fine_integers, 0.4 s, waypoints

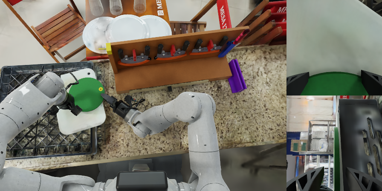R 401 193 111, 58 81 0, 0 0 -100, 28. L 350 329 121, 0 0 -100, 64 77 -1, 76. Camera 137 4 974, 30 -1 -95, 0 -100 1
40060,19346,11143,-15121,4903,-4877,2813,34990,32910,12072,-10637,-29528,95,7601

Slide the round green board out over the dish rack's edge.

40135,19228,11160,-15097,4865,-4931,1940,35044,32909,12062,-10619,-29529,98,7564
